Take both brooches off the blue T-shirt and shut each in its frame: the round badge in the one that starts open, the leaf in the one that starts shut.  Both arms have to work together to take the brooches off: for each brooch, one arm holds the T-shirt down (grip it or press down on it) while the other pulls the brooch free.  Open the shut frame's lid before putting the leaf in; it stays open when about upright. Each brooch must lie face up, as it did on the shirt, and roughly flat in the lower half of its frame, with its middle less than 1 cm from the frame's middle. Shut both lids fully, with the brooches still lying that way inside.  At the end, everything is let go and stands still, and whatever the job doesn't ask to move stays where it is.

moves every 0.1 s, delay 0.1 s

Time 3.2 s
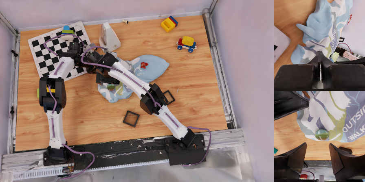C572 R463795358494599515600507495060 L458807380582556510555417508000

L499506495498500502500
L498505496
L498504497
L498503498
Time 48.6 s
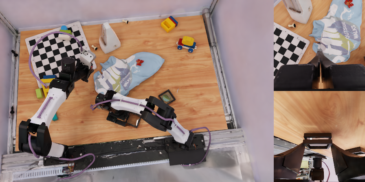C572 R490813317518598492538501593069 L445779372549558565580500439000

R493491503502500505490
R494490503502500505490
R494491503502500505490
R495491502502500504490
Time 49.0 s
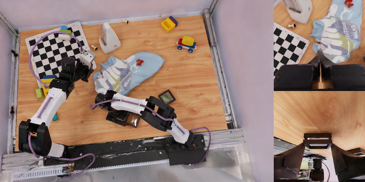C572 R489812317516598492538501593069 L445779372549558565580500439000

R497494501
R500498500
hold
hold
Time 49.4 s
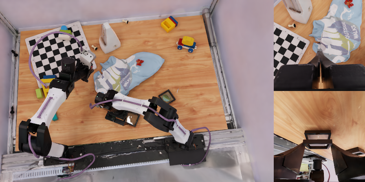C572 R488810318512599494538501593069 L445779372549558565580500439000

hold
R495500503503499506490
R489499505506499513490
R488495505508499520490
R487489506511500525490
R487485506512500529490
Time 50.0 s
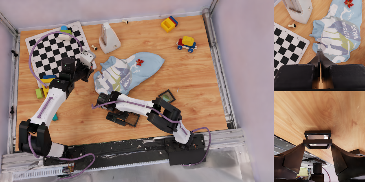C572 R488810318504600498538501593069 L445779372549558565580500439000

R487484506513500531490
R488484506514500533490
R488483505515499534490
R489482505515499535490
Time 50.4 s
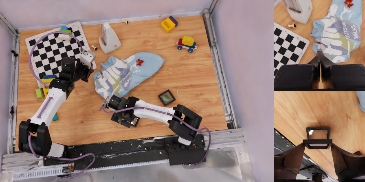C572 R491806317478597509537500593069 L445779372549558565580500439000

R489481505515500536490
R490481504515500536490
R491482504515500536490
R492482503515500534490
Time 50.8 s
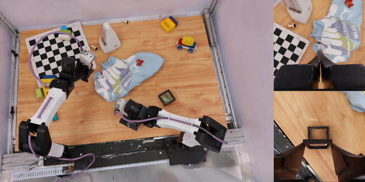C572 R494802315450584520537500593069 L445779372549558565580500439000

R493483503514499533490
R494484503513500530490
R495486503512500528490
R497490502510500522490
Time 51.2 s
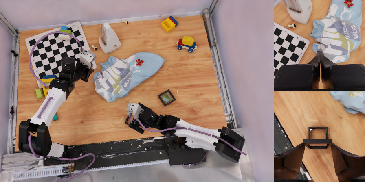C572 R498802313430565529537499593069 L445779372549558565580500439000

R499495501507500517490
R496494503505500512490
R494493504504500509490
R492493504503500506490
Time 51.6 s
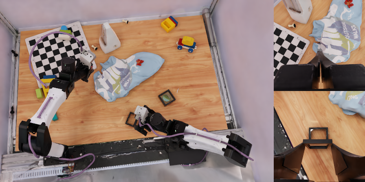C572 R500802312422554532537499593069 L445779372549558565580500439000

R492493505502500505490
R493494505502500504490
R493494504502500504490
R494494504502500504490
